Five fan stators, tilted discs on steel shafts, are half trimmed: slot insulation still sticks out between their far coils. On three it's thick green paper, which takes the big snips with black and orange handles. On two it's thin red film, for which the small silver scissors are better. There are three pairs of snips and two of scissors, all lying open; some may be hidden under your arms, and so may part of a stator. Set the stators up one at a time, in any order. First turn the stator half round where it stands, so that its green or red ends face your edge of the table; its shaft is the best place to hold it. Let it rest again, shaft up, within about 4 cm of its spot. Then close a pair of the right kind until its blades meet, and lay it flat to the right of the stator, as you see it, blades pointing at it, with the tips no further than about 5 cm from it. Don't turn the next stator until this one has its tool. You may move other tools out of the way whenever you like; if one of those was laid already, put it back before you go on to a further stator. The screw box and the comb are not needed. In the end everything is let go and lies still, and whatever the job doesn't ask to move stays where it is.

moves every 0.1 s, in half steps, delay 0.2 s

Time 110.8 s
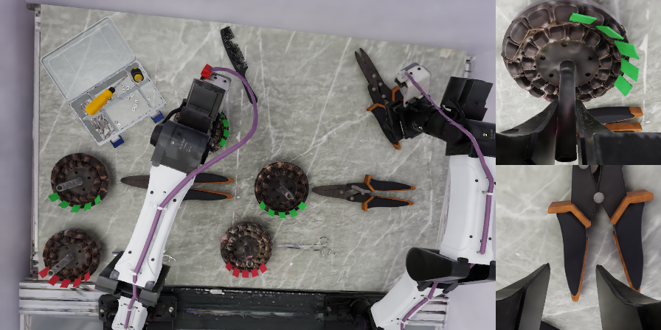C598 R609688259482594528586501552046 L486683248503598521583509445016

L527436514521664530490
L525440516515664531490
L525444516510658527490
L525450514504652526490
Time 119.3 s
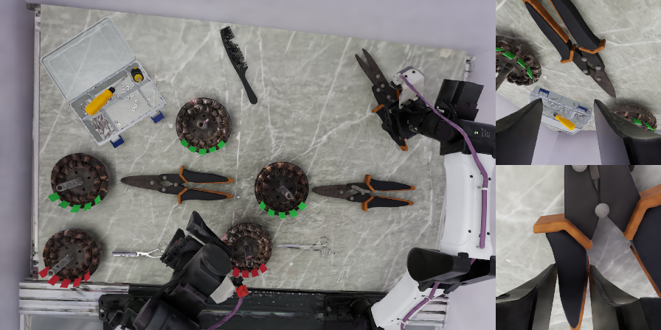C598 R610694258482595527586502551032 L483663200513596523438526426053

hold
hold
hold
R500496498
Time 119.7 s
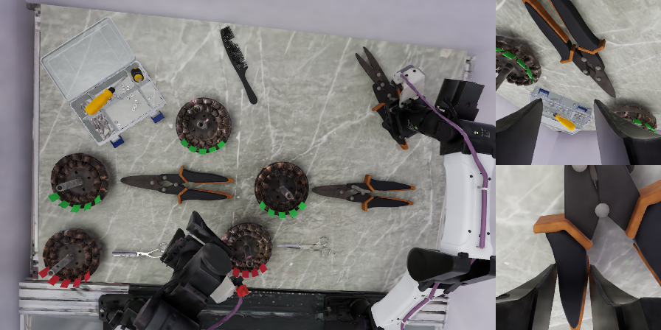C598 R610694259482594528586501551032 L483663200513596523438526426053

R500494498
R500492500
R500492500
R500488502
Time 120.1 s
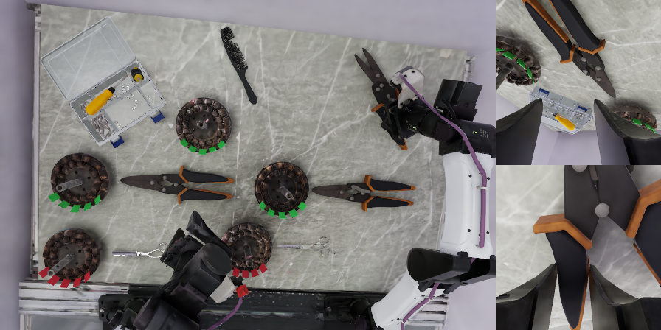C598 R610695258482595527586502551032 L483663200513596523438526426053

R500488502
R500488502
R500490502
R500490502
R500490502
R500490502
R505486490500492498490
R512484477498482498490
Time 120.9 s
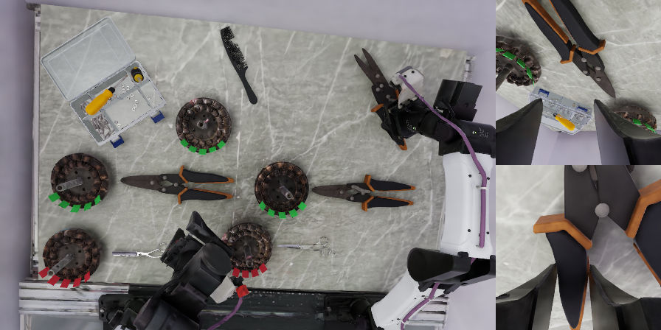C598 R610694258482595527586502551032 L483663200513596523438526426053

R531484441495456494490
R544488408492430495490
R558498383490410495490
R570506380492400497490
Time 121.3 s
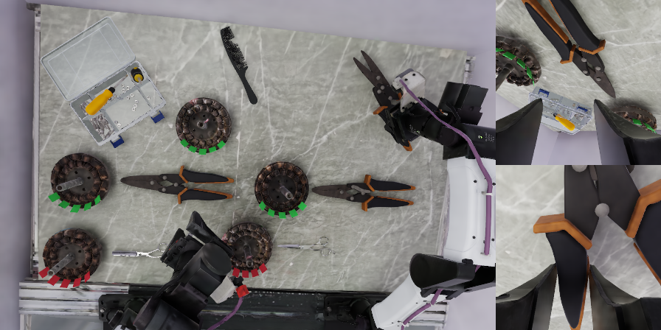C598 R611691253481595524578500563032 L483663200513596523438526426053

R563522388496402500490
R545536396494404505490
R525552416495418510490
R510560433495430512490
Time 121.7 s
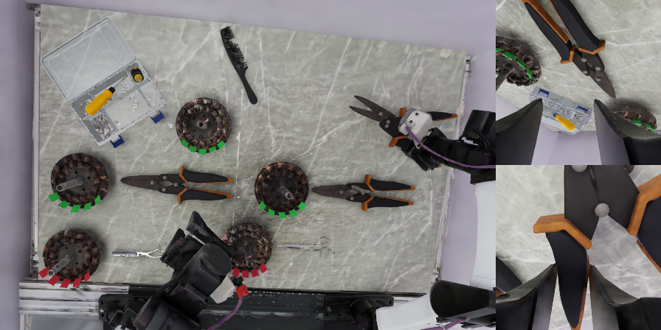C598 R624689237477596514547498588032 L483663200513596523438526426053

R498556450495450514490
R491548463495464514490
R486538477495478512490
R485534483495486512490
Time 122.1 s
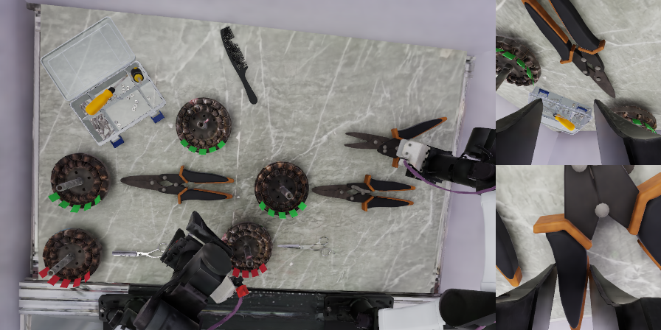C598 R627695230473596507522499598032 L483663199513596523438526426053

R482534481493492515490
R482536477491494515490
R480534476489496515490
R482532473489496515490
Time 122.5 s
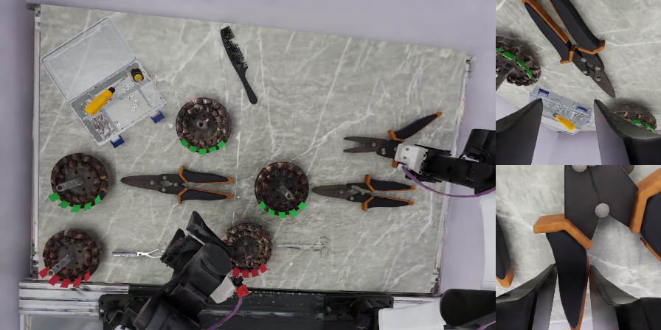C598 R628696231474596508517496598032 L483663199513596523438526426053

R482530473489498515490
R479530472487498515490
R479528472487498515515
R484526475489498513515
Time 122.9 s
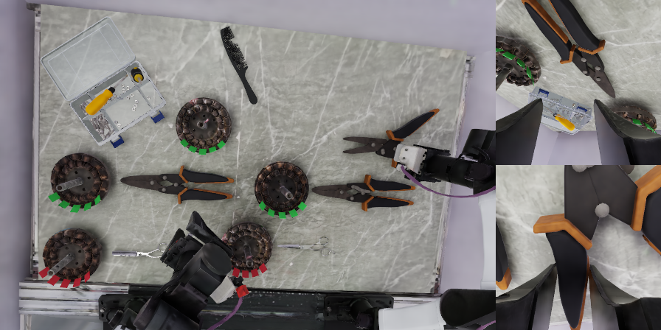C598 R627696231473596509516496599032 L483663199513596523438526426053

R486524477489498511514
R492524477486500505500
R496524476486500503500
R498524480488500501500
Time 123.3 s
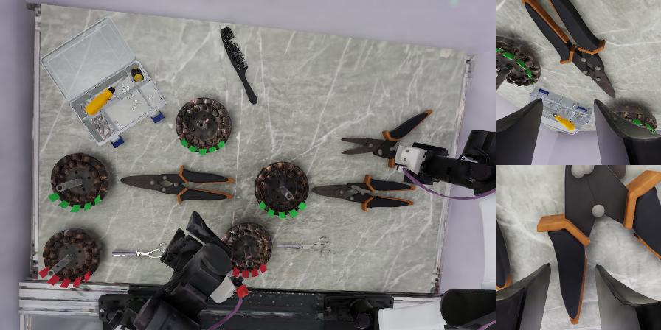C598 R626696231468594509515496599045 L483663199513596523438526426053

R501524486490500499500
R503522490492500499500
R503520492494500499500
R503514494
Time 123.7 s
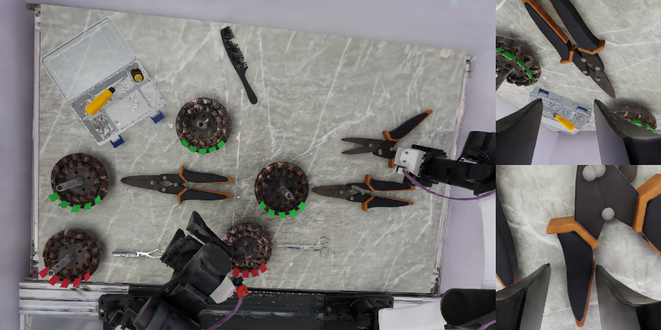C598 R625697229467594506515499599045 L483663199513596523438526426053

R504506496
R504502498
R504500498
R504500498
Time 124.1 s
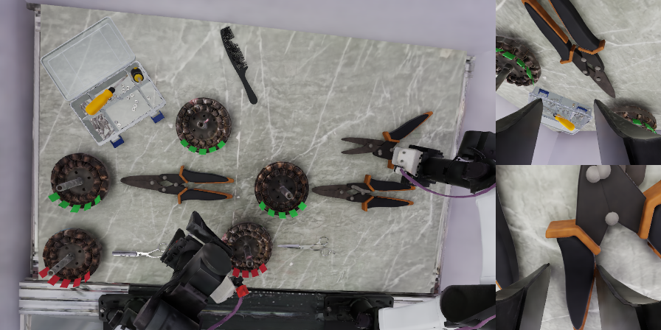C598 R625699228466594505515500599045 L483663199513596523438526426053

R504500498
hold
hold
hold
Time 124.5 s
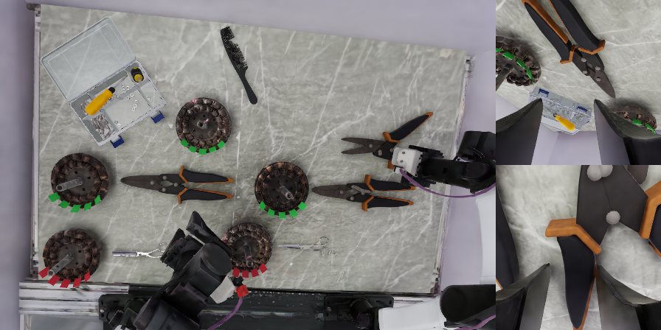C598 R625699228467594504515501599045 L483663199513596523438526426053

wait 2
R500480502
R500464502
R498442502
R496420504
R479412518504498500500
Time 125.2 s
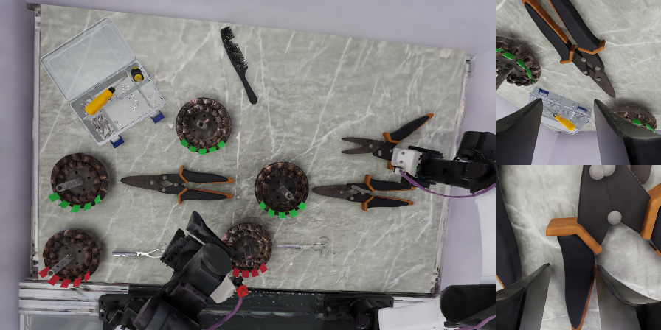C598 R625699227467594502515503599045 L483663199513596523438526426053

R462412523506496499500
R419420537506490499513
R378428549506484499513
R357434559508480499524
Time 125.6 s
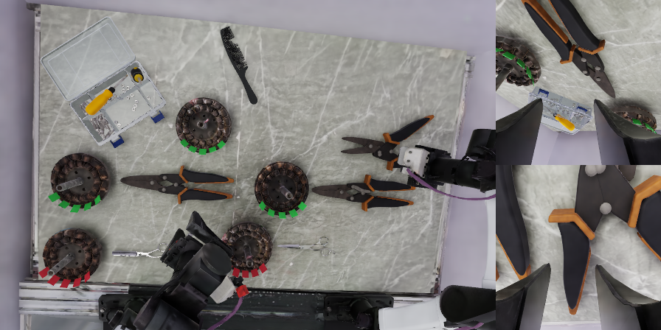C598 R623691228467594501515504599049 L483663199513596523438526426053

R357444559508480499515
R384466546504486502511
R405486538500492502500
R430508526
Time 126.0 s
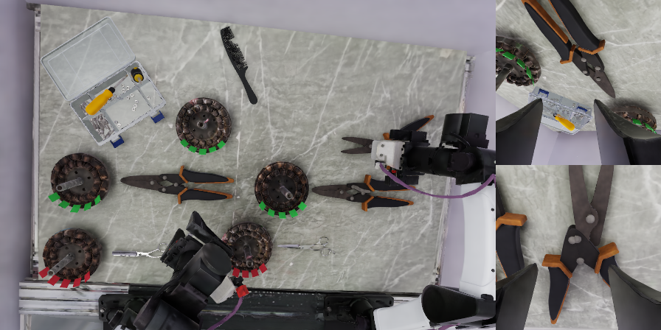C598 R600683238468595500501500600072 L483663199513596523438526426053

R446518521500498502500
R463516517
R477514518506498501500
R483512515
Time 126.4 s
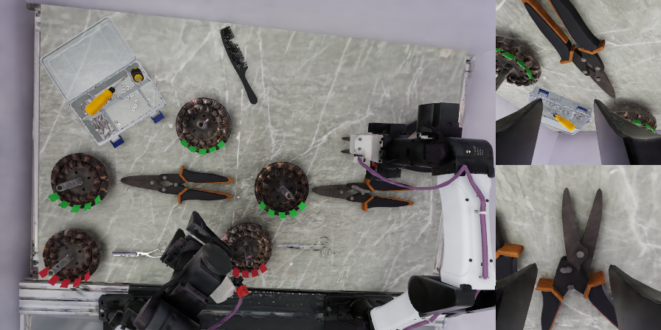C598 R594685239468595497499503600072 L483663199513596523438526426053

R485512513
R485504515
R485502515
R485502513
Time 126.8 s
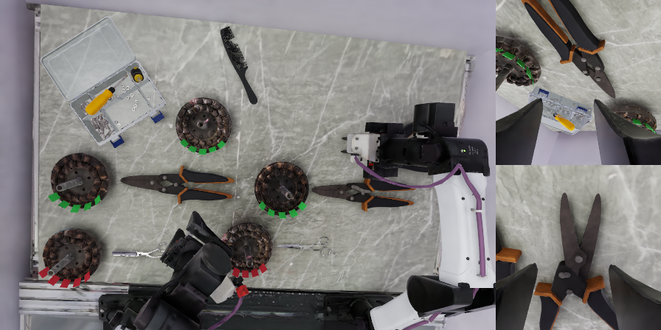C598 R594686239468595498500502600072 L483663199513596523438526426053

R485502513
R485502513
R489500509
R493498507
R498496504
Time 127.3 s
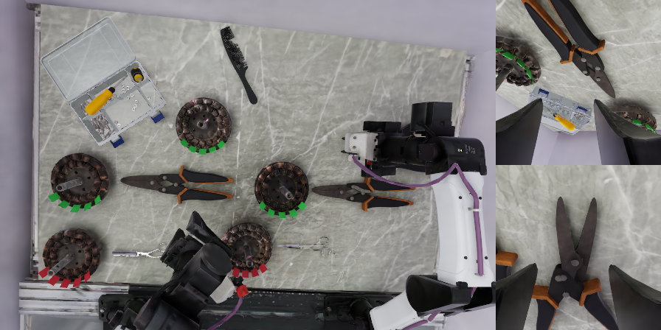C598 R592687240468595498498501600072 L483663199513596523438526426053

R500494504
R500494502
R500494502
R500496502
R500496502
R500496502
R500496502
R500496502
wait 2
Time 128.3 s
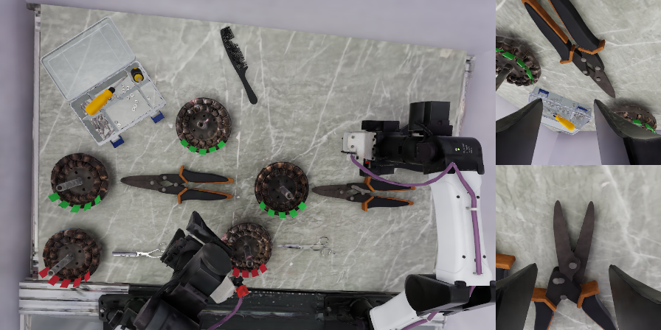C598 R592687241468595499498500600072 L483663199513596523438526426053

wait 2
R498510500498502502500
R496522500
R496542500
R496564500498504500500
R497568494
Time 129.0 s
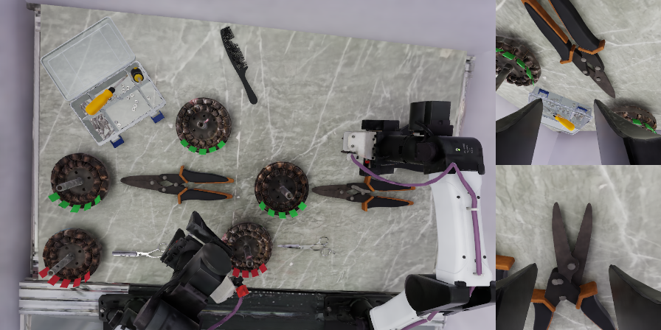C598 R591687242467594500499499600072 L483663199513596523438526426053

R499560494
R500546500
R500540500
R500540496
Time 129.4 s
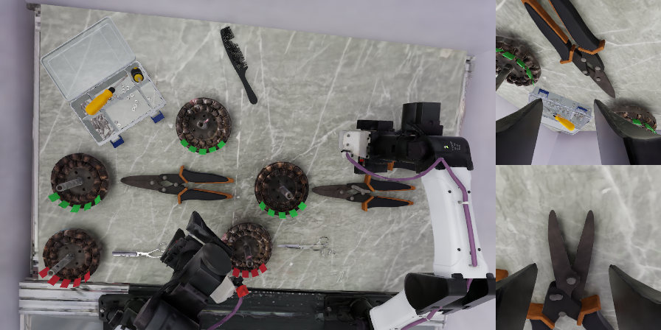C598 R591694242467594500500500600072 L483663199513596523438526426053

R499540490
R499538488
R499532490
R499528490
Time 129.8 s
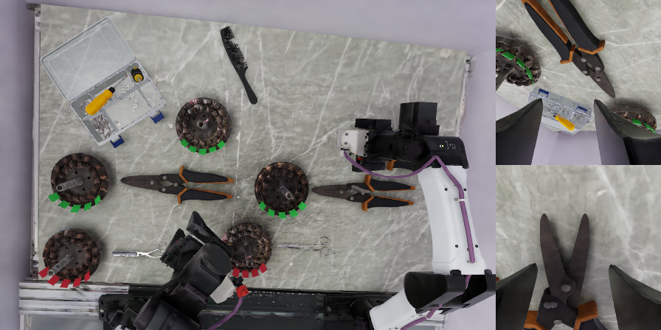C598 R591697242467594501501499600072 L483663199513596523438526426053

R499524490
R499524488
R499522486
R499522486
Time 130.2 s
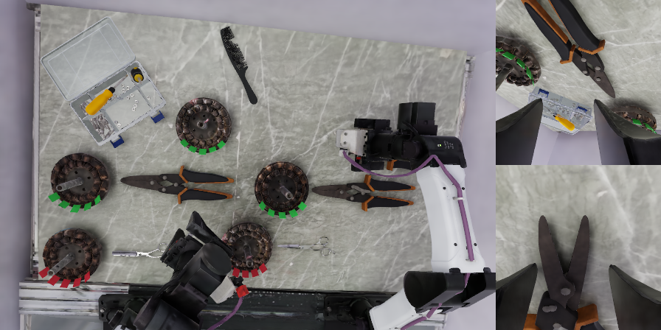C598 R591697243467594501501499600072 L483663199513596523438526426053

R499520488
R499512492
R500506496
R500504496
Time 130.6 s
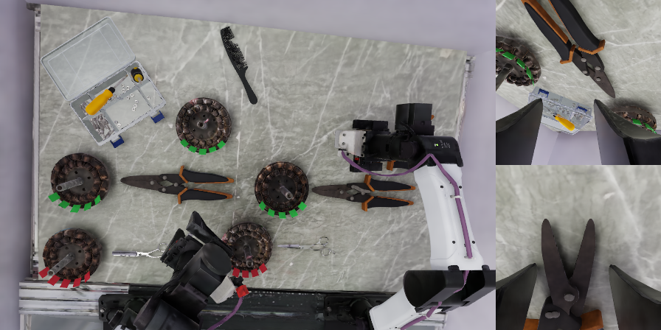C598 R591700241467594500501501600072 L483663199513596523438526426053

R500504496
R500500496500500498486
R500498496498500498486
R500498496498500498460
R500498496500498498460
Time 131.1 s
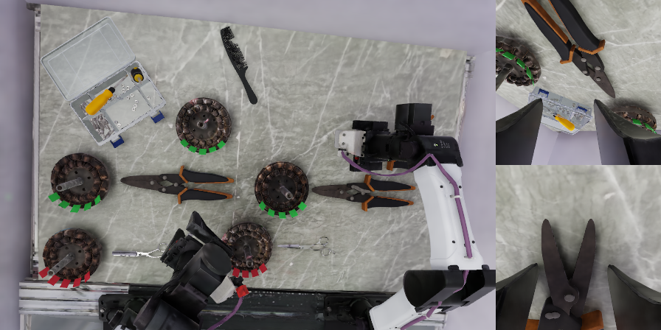C598 R591700242467594500501500600060 L483663199513596523438526426053

R500498498500498498460
R502498496500498498464
R502498496498498498467
R502498496498498498467
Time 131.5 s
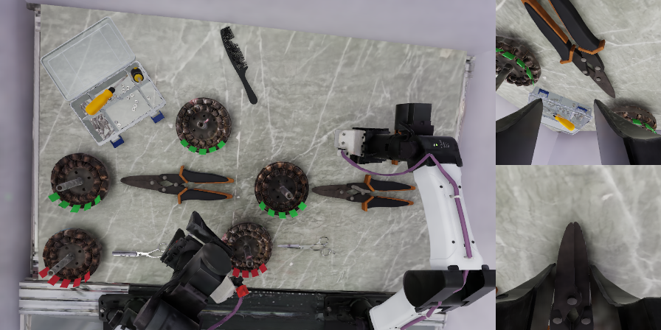C598 R591700242467594500501500600033 L483663199513596523438526426053

R502498496498498498467
R502492496498498498514
R502488496
R506476495500498498537
R508466505504498498525
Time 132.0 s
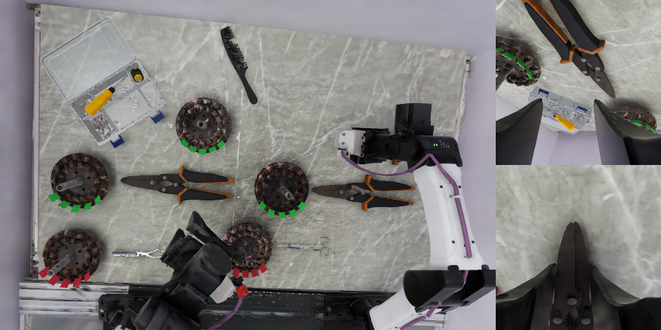C598 R591700240467594498501502600044 L483663199513596523438526426053

R521462510506498499517
R532458519510500499500
R562470519510500499500
R589484512510500497500
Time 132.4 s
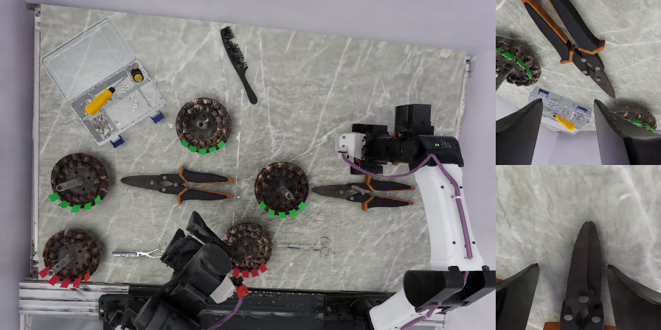C598 R591698239467594495500505600069 L483663199513596523438526426053

R611498510508502497500
R615506508508500497500
R589508508506498497500
R563506509506496497500
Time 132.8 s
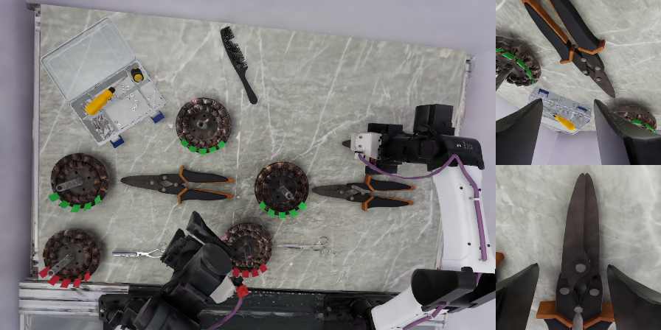C598 R604698239466594498502503600069 L483663199513596523438526426053

R535498511506494497500
R521492512506496497500
R515492511
R513492511
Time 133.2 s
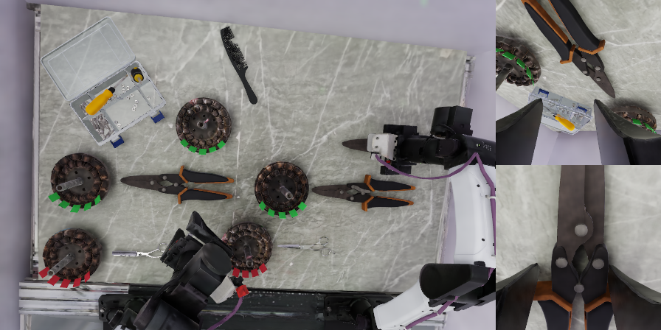C598 R610699239466594498501503600069 L483663199513596523438526426053

R513490511
R513490511
R519494508
R526498504
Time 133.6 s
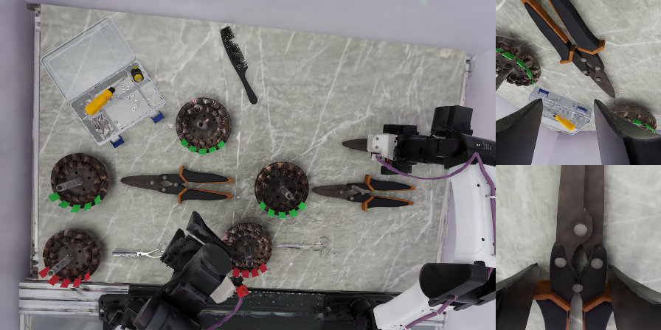C598 R611699240467594498500502600069 L483663199513596523438526426053

R528504500500502500488
R528506500500502500488
R522506500500500500473
R516504503500500500481
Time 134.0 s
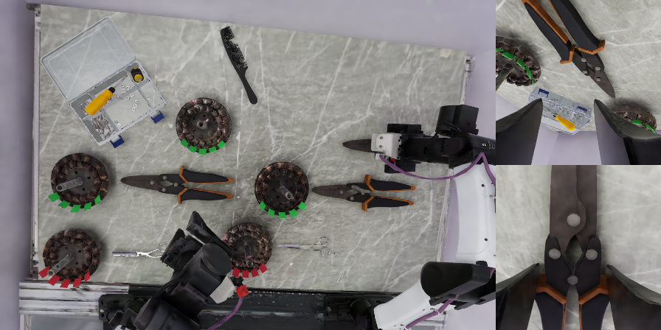C598 R613699240467594499500501600058 L483663199513596523438526426053

R512504501500500500460
R510504499500502500460
R508504497500502500460
R508504497
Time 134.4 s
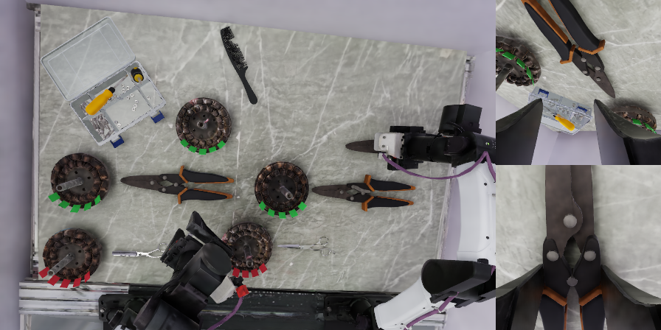C598 R615699240467594499499501600054 L483663199513596523438526426053

R508504497
R508484497
R508464497
R506464497
R502466500
R498468504
R497470506
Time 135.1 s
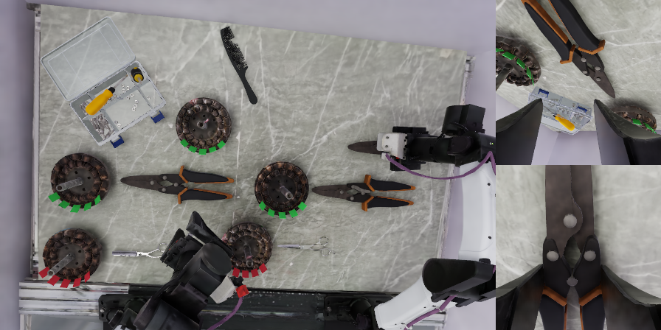C598 R616698239466594497501503600054 L483663199513596523438526426053

R497470508
R497470508
R497472508
R497476508
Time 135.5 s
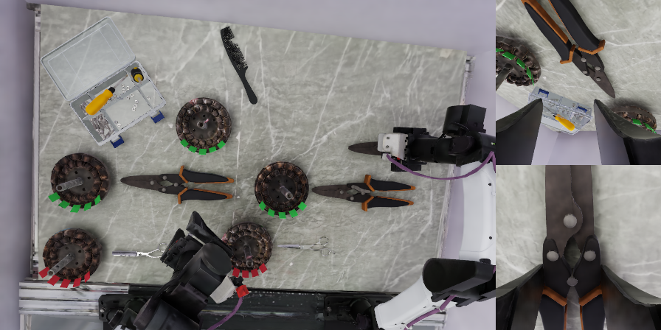C598 R616697239466594497501503600054 L483663199513596523438526426053

R496480504
R498482504
R498486502
R500486502
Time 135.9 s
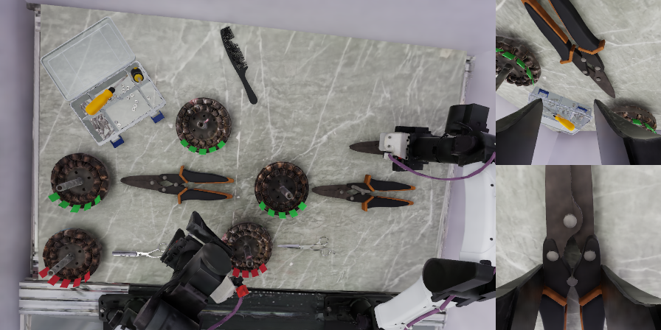C598 R616697240466594498501503600054 L483663199513596523438526426053

R500486504
R500486504
R500488504
R500488504
R500492502
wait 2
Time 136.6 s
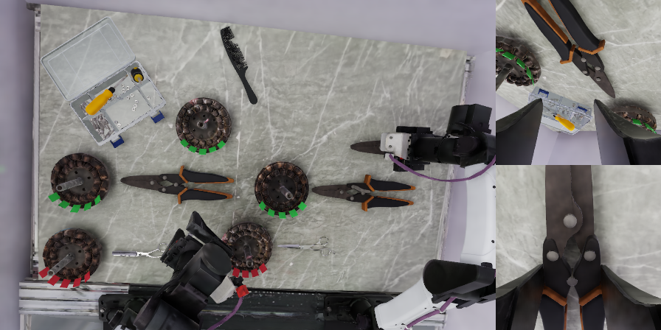C598 R616695240467594499501501600054 L483663199513596523438526426053

R500504500
R500506500
R500506500
R500504500
R500504500
R500506500
R500504500
R500504500
R500490500
R500476500
R492464501
R482458500
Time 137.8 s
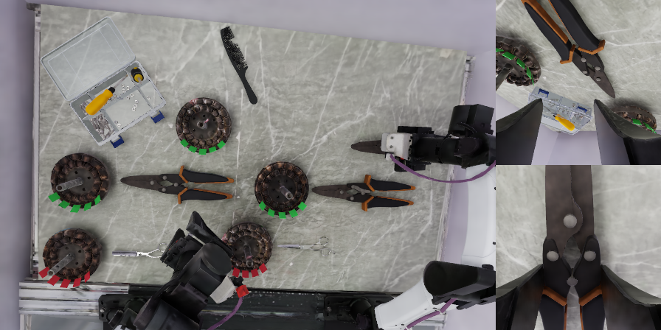C598 R616693240467594500501500600054 L483663199513596523438526426053

R444466501
R404472502498502500490
R358476510500502500490
R331474517504504502490
